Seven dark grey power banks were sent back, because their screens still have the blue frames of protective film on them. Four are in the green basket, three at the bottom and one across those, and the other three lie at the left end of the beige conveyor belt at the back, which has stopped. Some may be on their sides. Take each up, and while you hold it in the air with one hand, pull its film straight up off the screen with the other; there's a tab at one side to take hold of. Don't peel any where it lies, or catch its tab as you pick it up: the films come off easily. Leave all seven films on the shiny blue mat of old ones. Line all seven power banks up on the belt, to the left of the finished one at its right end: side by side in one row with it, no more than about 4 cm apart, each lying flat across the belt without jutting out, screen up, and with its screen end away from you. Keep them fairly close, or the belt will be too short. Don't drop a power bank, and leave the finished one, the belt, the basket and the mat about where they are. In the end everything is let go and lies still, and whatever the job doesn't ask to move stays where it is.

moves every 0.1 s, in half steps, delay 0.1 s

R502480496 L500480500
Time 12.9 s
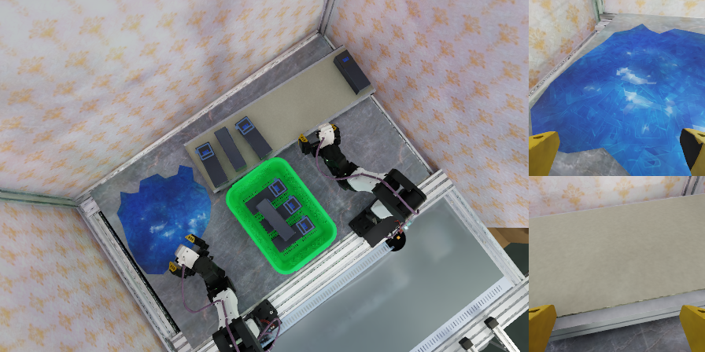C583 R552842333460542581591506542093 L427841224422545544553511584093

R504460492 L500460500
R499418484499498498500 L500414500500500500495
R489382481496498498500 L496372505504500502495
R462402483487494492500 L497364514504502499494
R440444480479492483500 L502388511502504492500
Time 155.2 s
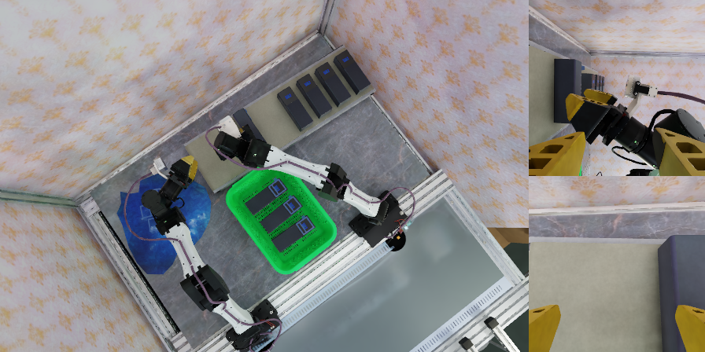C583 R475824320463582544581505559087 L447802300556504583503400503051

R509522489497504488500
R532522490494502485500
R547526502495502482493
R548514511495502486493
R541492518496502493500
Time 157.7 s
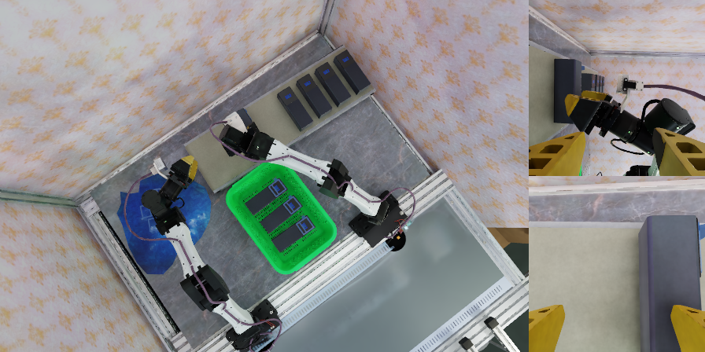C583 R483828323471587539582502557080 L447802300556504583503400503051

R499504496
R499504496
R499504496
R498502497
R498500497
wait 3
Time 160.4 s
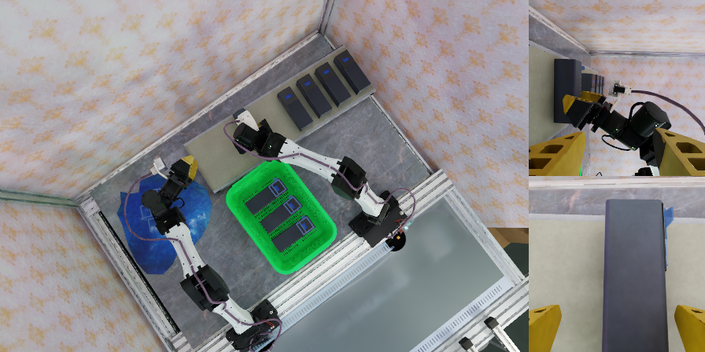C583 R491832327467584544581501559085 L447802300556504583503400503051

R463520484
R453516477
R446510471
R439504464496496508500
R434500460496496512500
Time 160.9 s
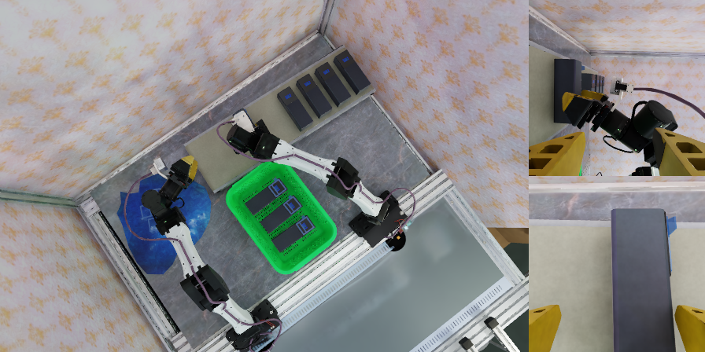C583 R489832328474585546583495555086 L447802300556504583503400503051

R429498456495494513500
R429500456495494513500
R433508458493494512500
R457528469492498503500
R477544484489502495500
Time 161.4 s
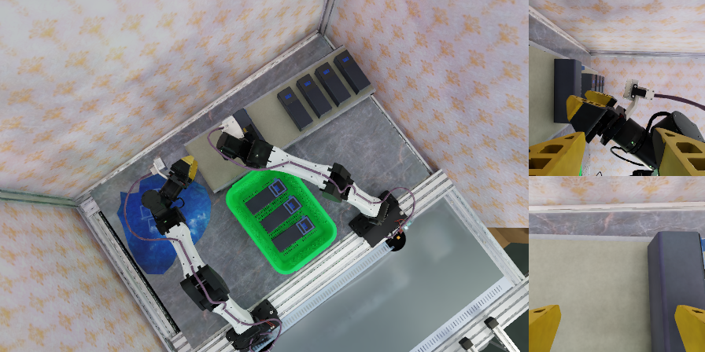C583 R478824321465581547581501559086 L447802300556504583503400503051

R483544490490502492500
R484538487491502494500
R486526483493502493500
R490518482493502493500
R505522497492502491500
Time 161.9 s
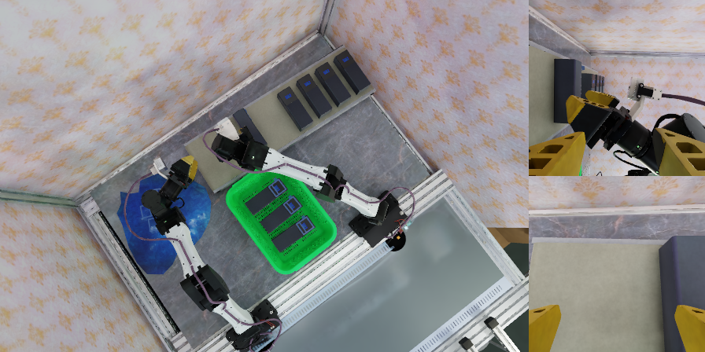C583 R474822319464581546581503559086 L447802300556504583503400503051

R524534508489502488500
R536552517487502485494
R534554518487502487494
R533542521487502492500
R527518523492502498500
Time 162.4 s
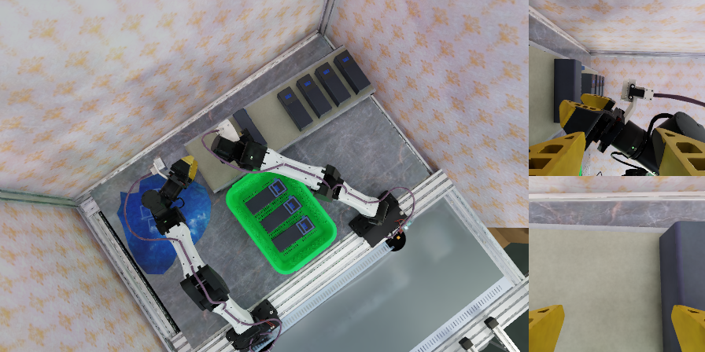C583 R477827318471585543581499558081 L447802300556504583503400503051

R515494519495500506500
R507482517497498509500
R504484517497498509500
R505492518496498508500
R508500519495498506500
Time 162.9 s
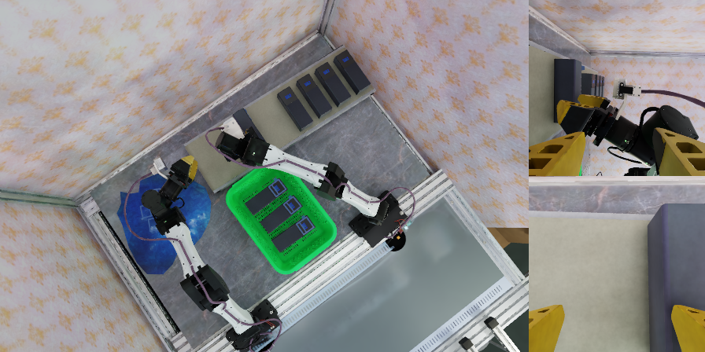C583 R482829320473588540582498558081 L447802300556504583503400503051

R504498517496498505500
R502492513497498507500
R497488509498498508500
R497488509498498508500
R497488509498498508500
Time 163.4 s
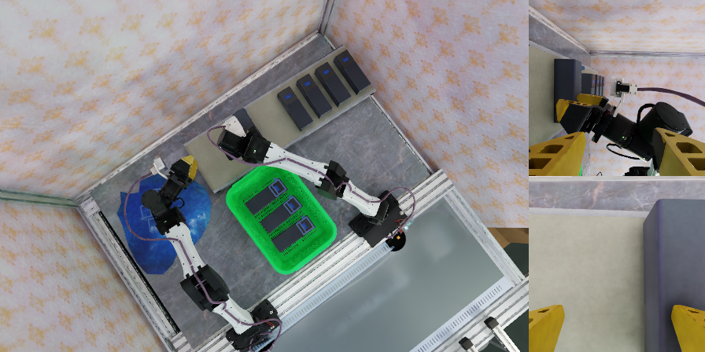C583 R483831321474588539582498558081 L447802300556504583503400503051

R497488509498498508500
R497490509500500507500
R497492507
R498498504
hold
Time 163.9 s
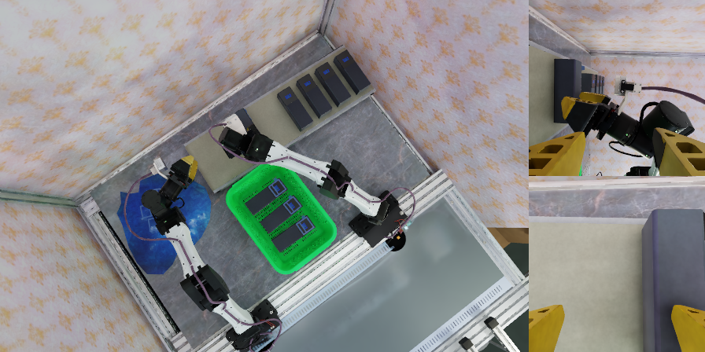C583 R483829322471587539581501558081 L447802300556504583503400503051

hold
hold
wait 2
R510498508
R521496517
R536492529503500501504
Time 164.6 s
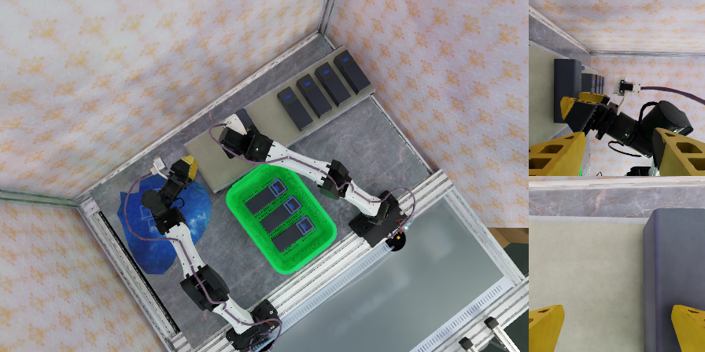C583 R483830322471588539581501558081 L447802300556504583503400503051

R542484537
R543478541504500507505
R535474541506500508500
R522496529506498508500
R507518517504498507500
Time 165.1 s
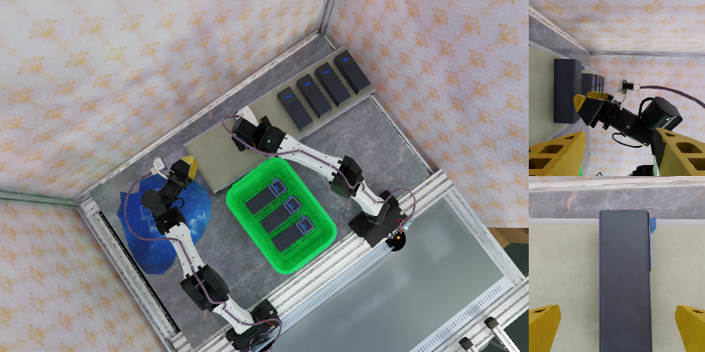C583 R493828329472587540582501557086 L447802300556504583503400503051

R492538506502496503500
R484548501
R484540501
R486538500
R479528495
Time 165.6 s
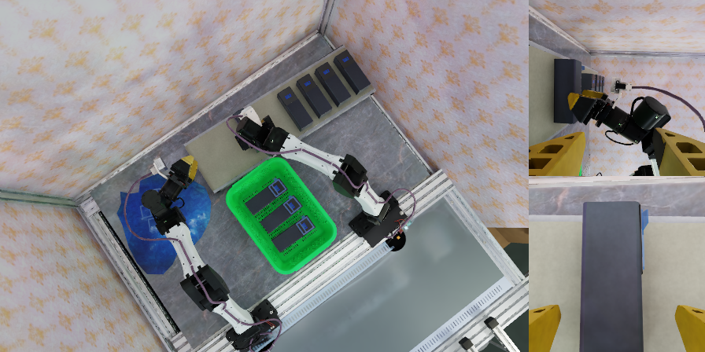C583 R495833331470586541582501557086 L447802300556504583503400503051

R471518489
R466518482
R460518481
R453518474
R453528469
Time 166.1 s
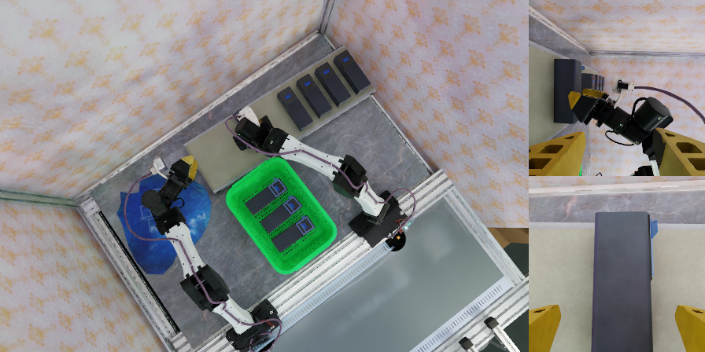C583 R491831330466584542581503558086 L447802300556504583503400503051

R460538467496504491500
R468540466497506488500
R471540469495506486500
R470536470497506488500
R474536472495506486500
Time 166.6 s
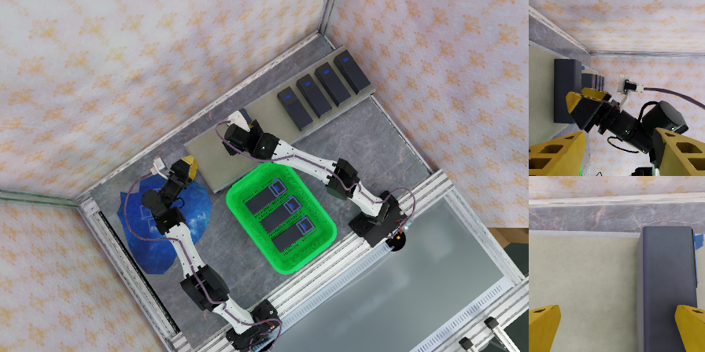C583 R482828325463583542580506560086 L447802300556504583503400503051

R479540473497506485500
R487546477496506483500
R493550478496506483500
R494550480496506483500
R492550481497506485500
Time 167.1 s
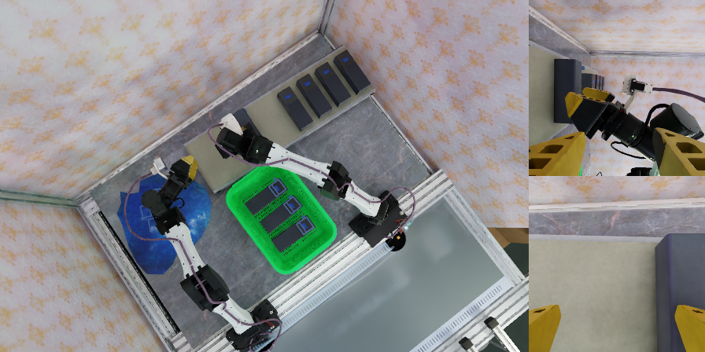C583 R477825322463583541580506560086 L447802300556504583503400503051

R494550485497506485500
R496550483497506485500
R493550483497506485500
R494550485498506487500
R497552485498506487500
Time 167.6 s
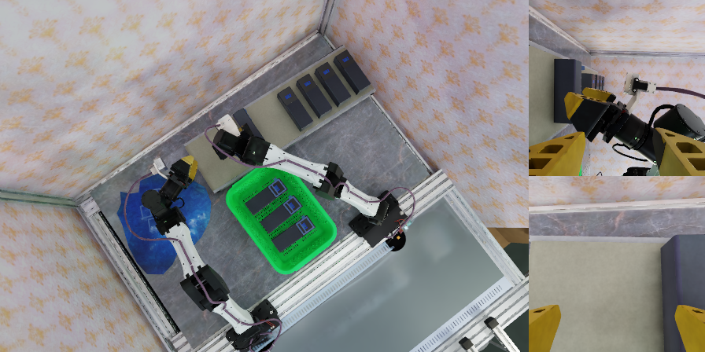C583 R475824321463583541580506559086 L447802300556504583503400503051

R503556486497504485500
R502554489498504487500
R502552492498504487500
R502554492498504487500
R502548492499504488500
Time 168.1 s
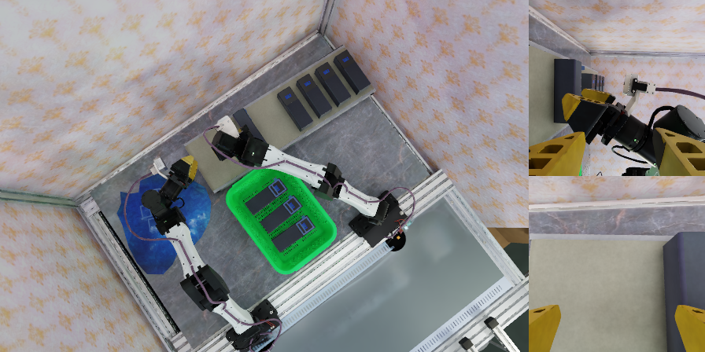C583 R475826320465584541581505559086 L447802300556504583503400503051

R503536493499504491500
R503516498
hold
R501496504
R499496503
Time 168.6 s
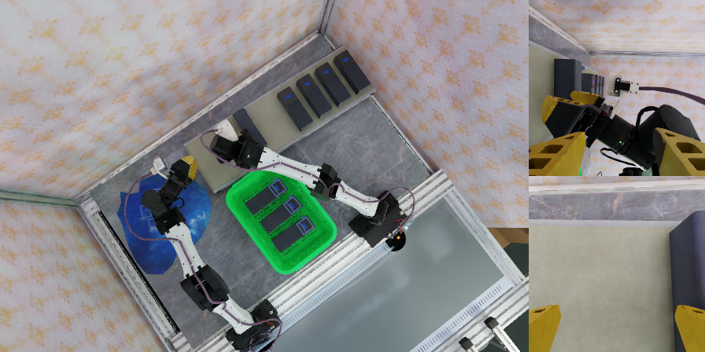C583 R475832319470586541582501557086 L447802300556504583503400503051

R499496503
R498496501
hold
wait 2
R501504502
hold
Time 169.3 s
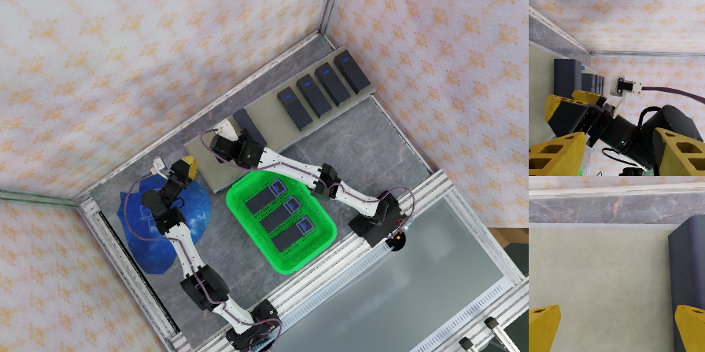C583 R475831319469585542582502557086 L447802300556504583503400503051

hold
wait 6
R507486496
R514472488
R530460494
R545448499499498498500
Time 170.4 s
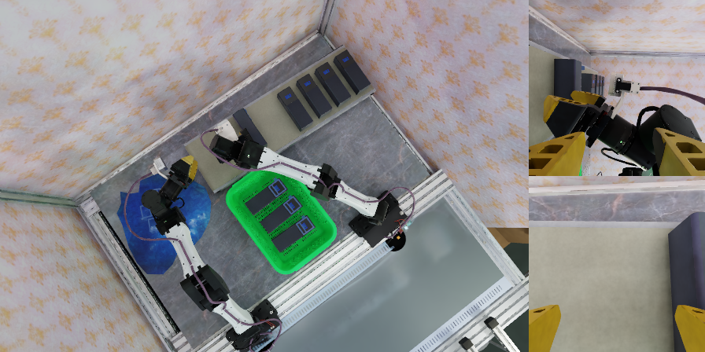C583 R475832318470586541582501557086 L447802300556504583503400503051

R560442520501498502506
R564434537503498508506
R568442558504498509505
R574452573503500508500
R559460569503498512500
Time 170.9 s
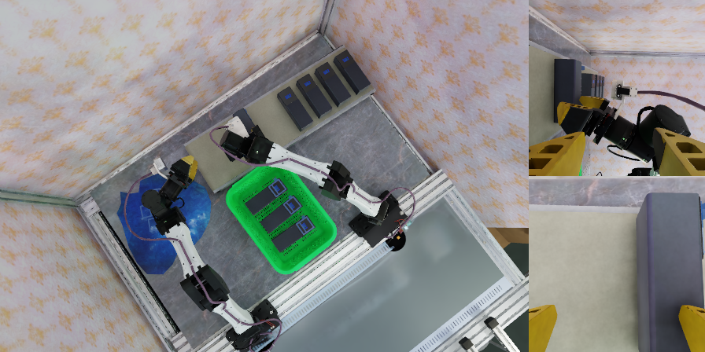C583 R487831323476588540583497556092 L447802300556504583503400503051

R547458555505492514500
R521468527506490515500
R498474511507488517500
R483486497507490517500
R481492494504490517500
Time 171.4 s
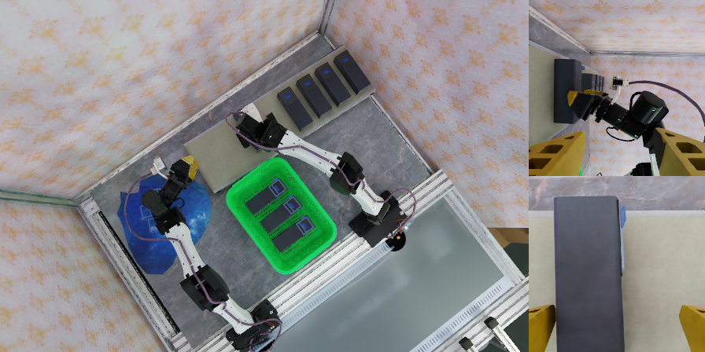C583 R498835333478589540584496554093 L447802300556504583503400503051

R482480495504492517500
R478474493507492517500
R478474493506492515500
R482478491505492514500
R480476489505492514500
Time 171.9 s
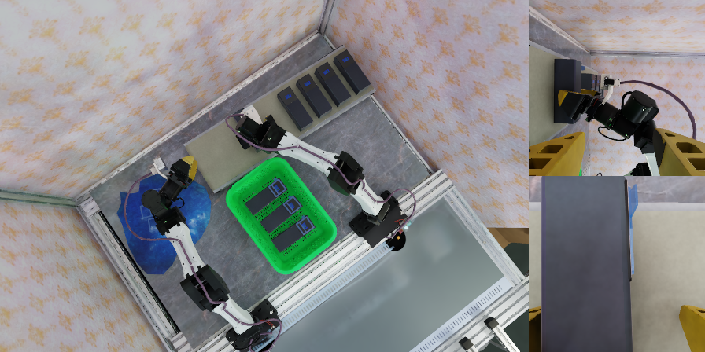C583 R497839333476588540584498555093 L447802300556504583503400503051

R482476488503492512500
R481478486503492512500
R480482485503492512500
R482486484502492511500
R483484482502494511500
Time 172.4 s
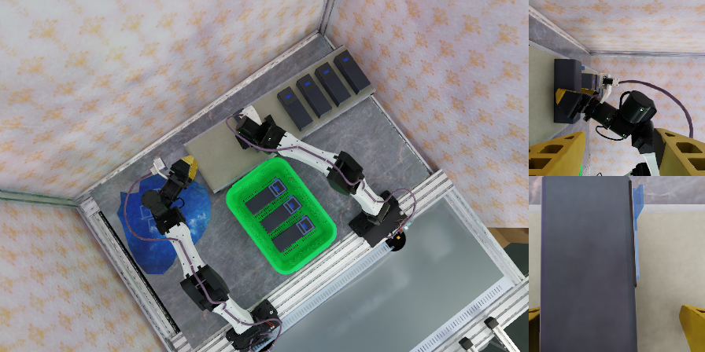C583 R496841333475588541584498555093 L447802300556504583503400503051

R483480485502494511500
R485478486501494509500
R487478487503494508500
R487478487503494508500
R487478487503494508500
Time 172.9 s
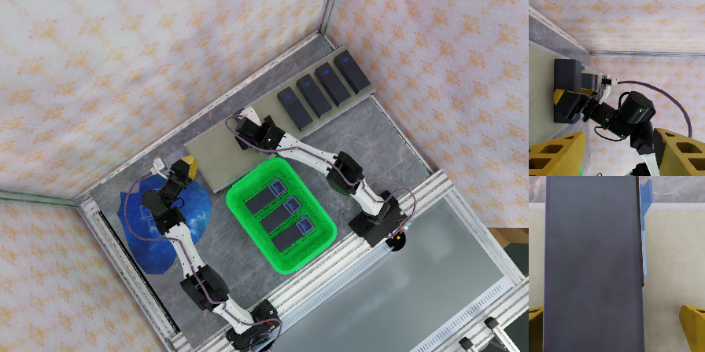C583 R495841333474587541583499555093 L447802300556504583503400503051

R489480488503494508500
R493478493502496506500
R493474497502498506500
R494472502502498506500
R497480502
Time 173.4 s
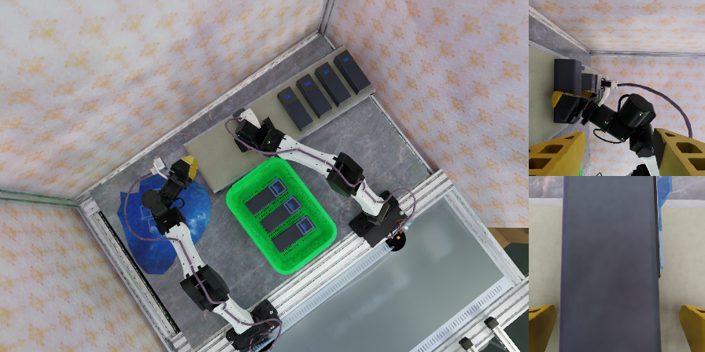C583 R494841331472587541582500557093 L447802300556504583503400503051

R497488502
R498496501
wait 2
R489500495
R479498487
R472498480
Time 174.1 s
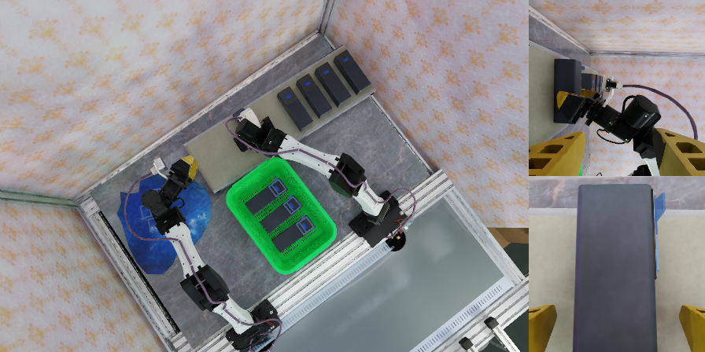C583 R493837331469586541582502558093 L447802300556504583503400503051

R470508474
R476524472496502491500
R480536475494506487500
R480546475494506487500
R484550472494506485500
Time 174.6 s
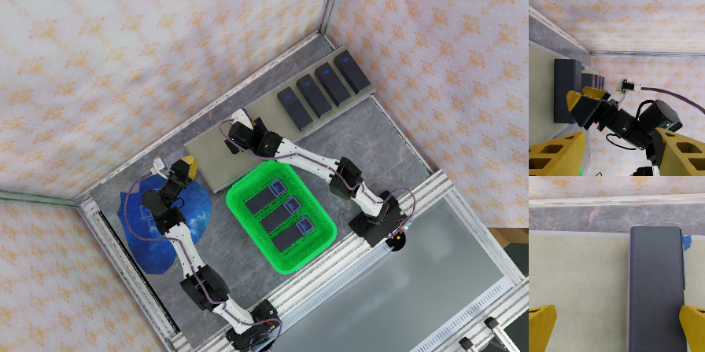C583 R485829327462582542579505561093 L447802300556504583503400503051

R488550475493508483500
R485546478495510482500
R487546480495510482500
R492550481495510482500
R504558485495510479500
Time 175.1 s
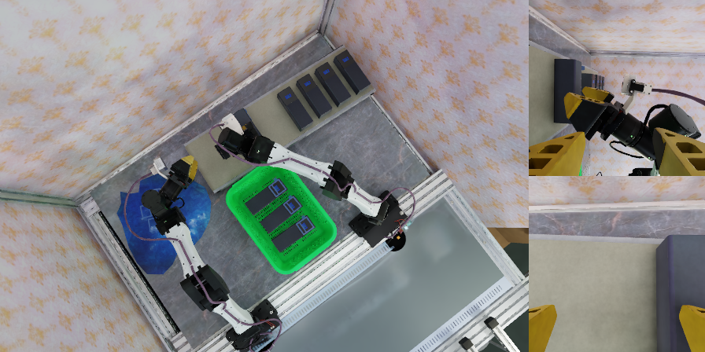C583 R477825322461582541579507561093 L447802300556504583503400503051

R509560489495510479500
R510560493497510481500
R505558494497510481500
R505558494498508482500
R505560494498508482500
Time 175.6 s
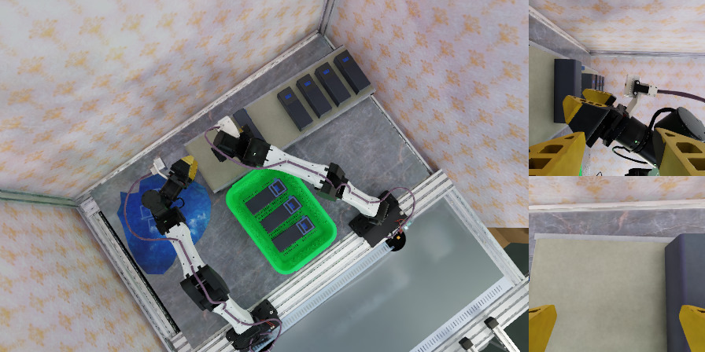C583 R474824320462583541579507561093 L447802300556504583503400503051

R509562492497508481500
R503560493498508482500
R507560496498508482500
R512566497497508481500
R517566500497508481500
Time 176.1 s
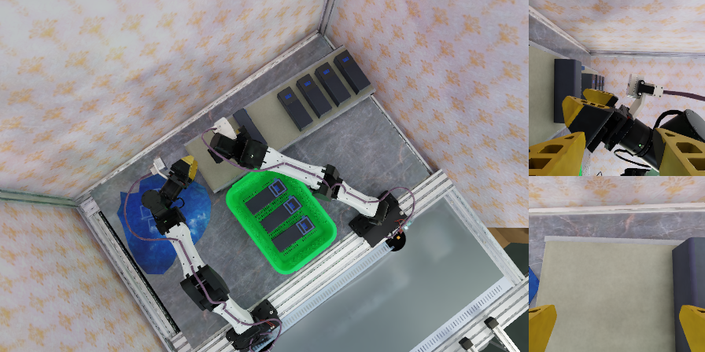C583 R472823318461583541579507561093 L447802300556504583503400503051

R516566502498508482500
R516566502498508482500
R514564503498508482500
R514562503497508485500
R510546500497504488500
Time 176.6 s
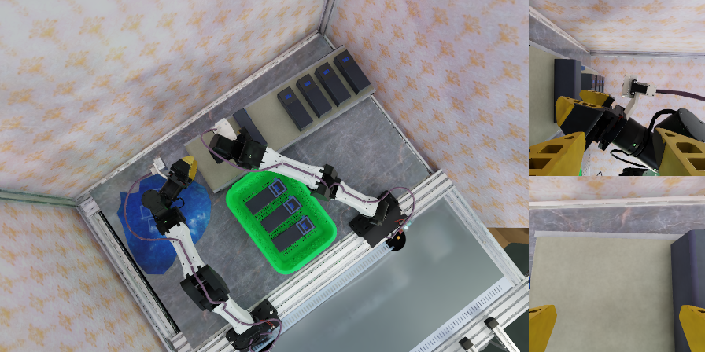C583 R473827318466585541580504559093 L447802300556504583503400503051

R506516498
hold
R498492501
R497492499
R497492499
R497492502
R497492502
R498492501
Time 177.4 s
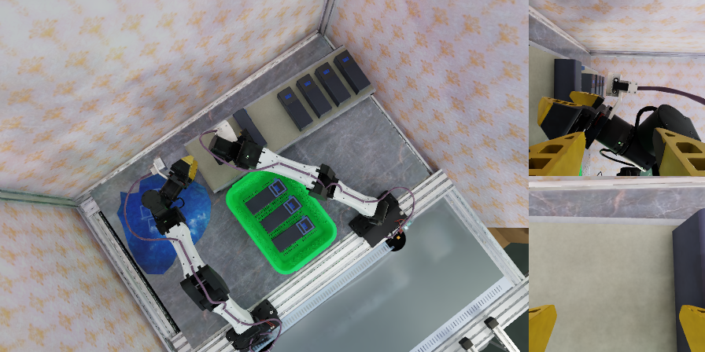C583 R474832318470586541581501558093 L447802300556504583503400503051

hold
hold
hold
R507486496503500501500
R513472491
R530458501
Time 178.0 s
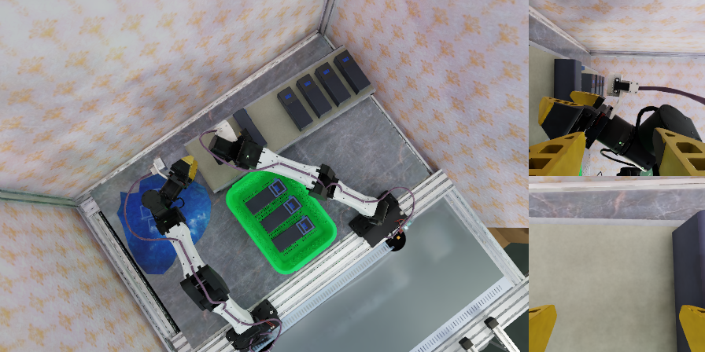C583 R475833318471587541581500558093 L447802300556504583503400503051

R539428512506500508500
R556428537505502511500
R560436553506500513500
R561446575506500515500
R561456582505500514500
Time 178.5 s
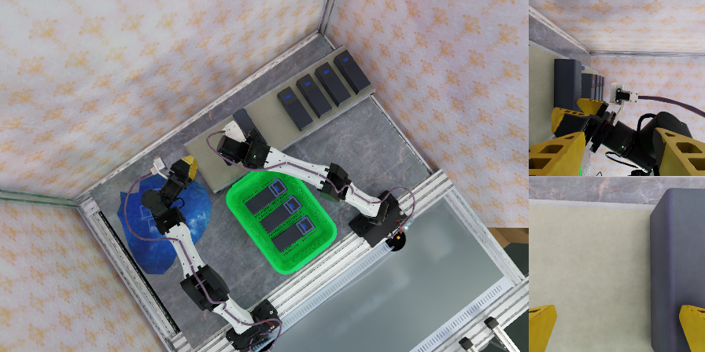C583 R486830320475588541582497557093 L447802300556504583503400503051

R549462573505496514500
R540462560506494515500
R518474534506492515500
R498486516506492515500
R485494506504492517500
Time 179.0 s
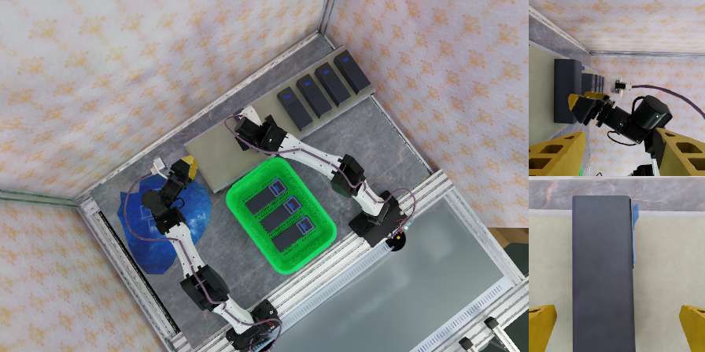C583 R497833331476588541583497555093 L447802300556504583503400503051

R481498503503494515500
R481488503503494515500
R478484503505496514500
R479488497503496512500
R479494495502496511500
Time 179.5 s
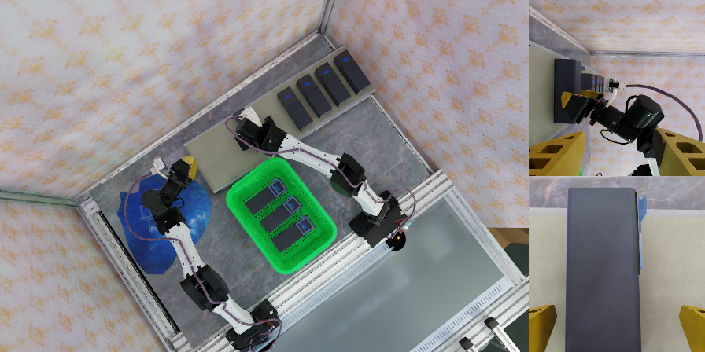C583 R495836331473587542583498556093 L447802300556504583503400503051

R480498492501496509500
R482498491501496509500
R483502492500496507500
R483508492502496506500
R482508491502498506500
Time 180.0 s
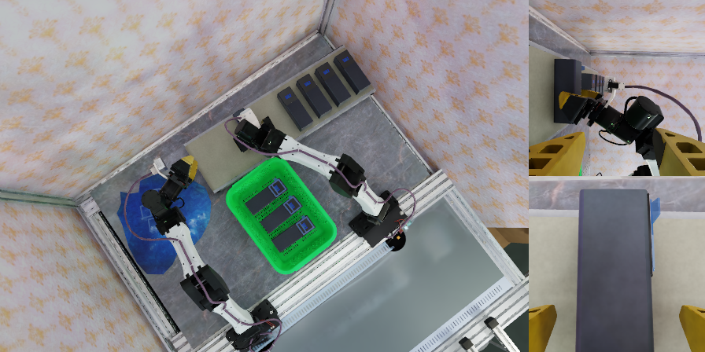C583 R494837331471586543582499557093 L447802300556504583503400503051

R484508491
R487508495
R492508498
R494508502
R496508501
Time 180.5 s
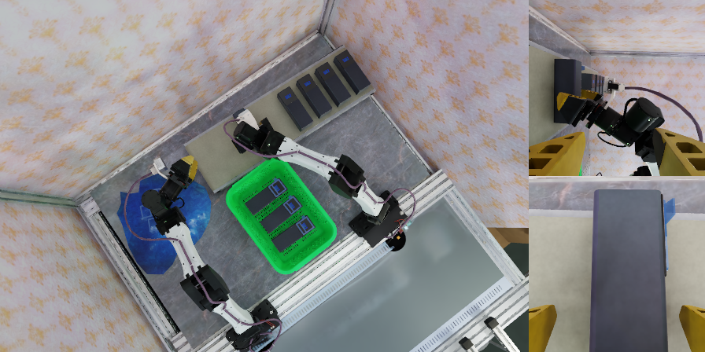C583 R492837329470585543581500558093 L447802300556504583503400503051

R496508501
R496508501
R496504501
R496502501
R499504498
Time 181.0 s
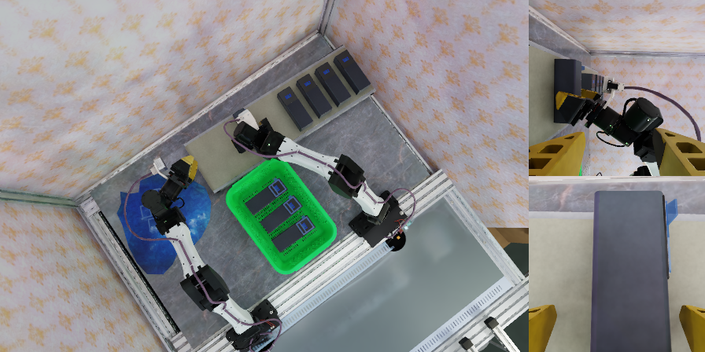C583 R492837330469585543582501558093 L447802300556504583503400503051

R499504498
R501506497
R502504499
R502504499
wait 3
R490500492497498502500
R480496485495498506500
R469490480491498511500
R462480475488500515500
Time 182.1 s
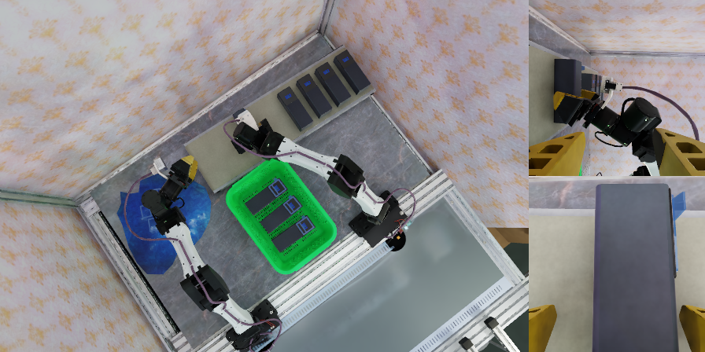C583 R491839329469585542582502558093 L447802300556504583503400503051

R458468478487500521500
R460462481489500522500
R463462481490500521500
R462462480490498521500
R457460476489496522500
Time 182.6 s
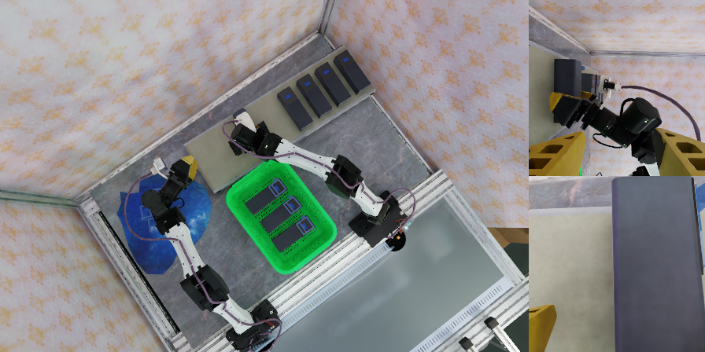C583 R489839327467585540583507555093 L447802300556504583503400503051

R453458474489494522500
R450456469488492525500
R445454465486492526500
R444454463486490526500
R444454463486490526500
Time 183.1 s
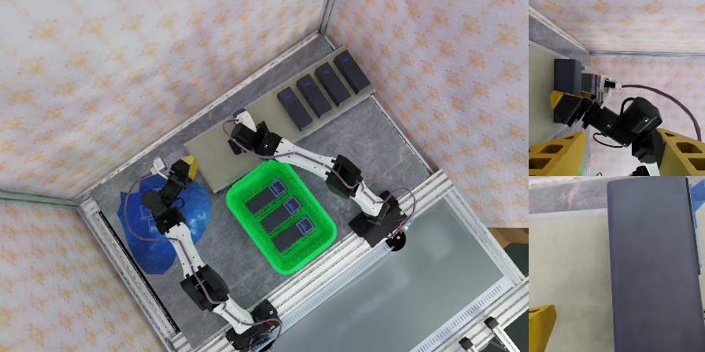C583 R489839327466585540585509553093 L447802300556504583503400503051

R444454463488488525500
R444454463488488525500
R444454463490486524500
R445454462490486524500
R445454462491486526500
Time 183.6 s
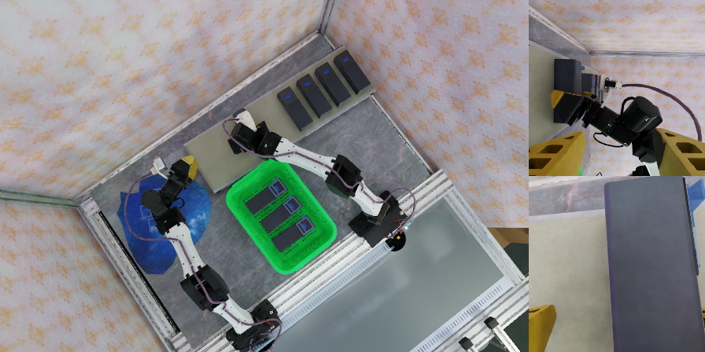C583 R489839328467586539585509552093 L447802300556504583503400503051

R444454463491486526500
R445454462491486526500
R441446460489486527500
R438440458487486528500
R434432456487486531500
R431424452485486532500
R429418452486486533500
R429412452488484535500
R427412450489484534500
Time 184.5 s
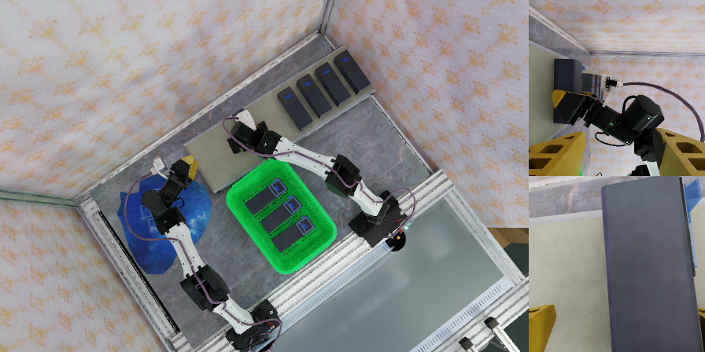C583 R488838327467587537586512550093 L447802300556504583503400503051

R429412452491484533500
R430416453491484533500
R432424454494484531500
R438434458495484528500
R439438459495484528500
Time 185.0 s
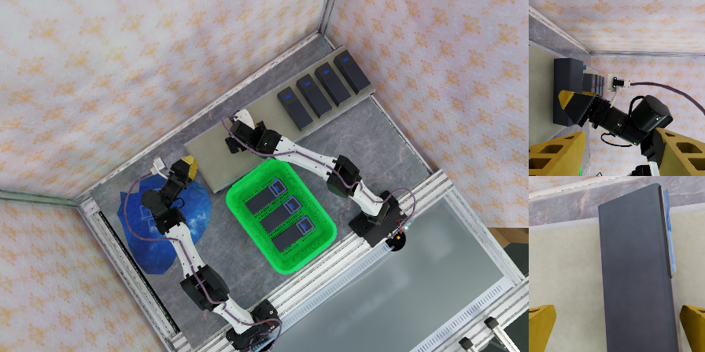C583 R486834326464586535585515550093 L447802300556504583503400503051

R440438461495484528500
R440440461496484527500
R445446465495486525500
R458460473497488521500
R489482495498496508500
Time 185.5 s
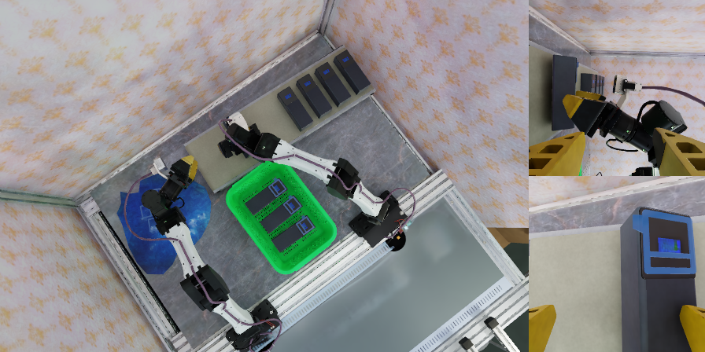C583 R475827317448581528576529558093 L447802300556504583503400503051

R527500530502508496500
R540504541503512491500
R539506536505512489500
R532506522503510491500
R523506506503506491500
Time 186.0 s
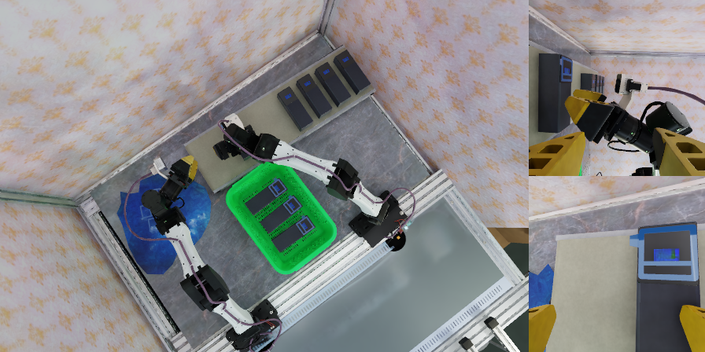C583 R475827320447580528576530557093 L447802300556504583503400503051

R516500499503502493500
R511496498
R508496497
hold
R501504497
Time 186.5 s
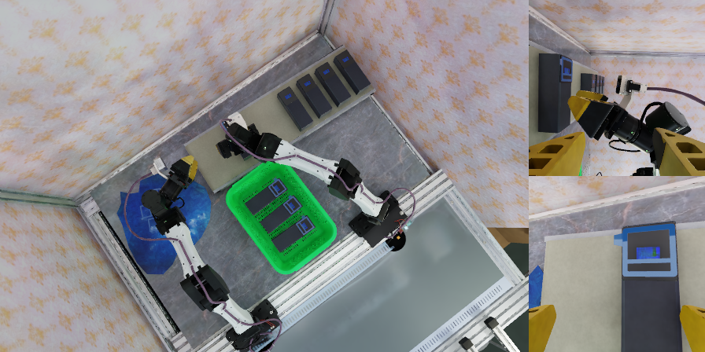C583 R478827321450581530579527556093 L447802300556504583503400503051

R499506498
R499504498
R498504501
R498504501
R497504499
R499504498
R501506502501500494500
R505510504504500488500
R507510507508500483500
R505512511510500479500
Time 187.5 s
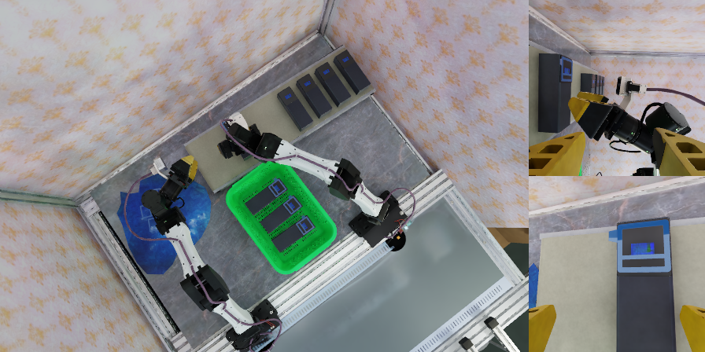C583 R479826321453583531580525555093 L447802300556504583503400503051

R505526511509500474500
R507548507507498468500
R512562504508498466500
R513562501508496466500
R510564500507496468493
